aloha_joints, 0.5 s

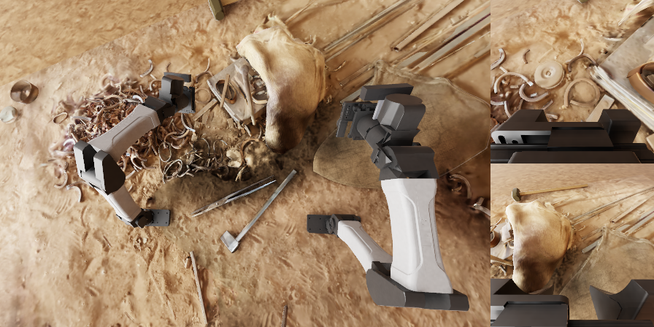R joints 1 71 71 -42 0 -1, 329 -382 209, 73 1 -69, 2 -100 1, 74. L joints -24 124 95 -25 -14 -11, 485 209 31, 61 -1 -79, -12 -99 -8, 35. Camera 119 -126 794, 15 11 -98, 2 -99 -11
[-0.414, 2.167, 1.657, -0.444, -0.238, -0.194, 0.48, 0.012, 1.246, 1.231, -0.740, -0.004, -0.015, 1.00]

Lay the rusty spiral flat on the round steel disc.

[-0.393, 2.117, 1.604, -0.306, -0.208, -0.179, 0.54, 0.012, 1.246, 1.231, -0.740, -0.004, -0.015, 1.00]
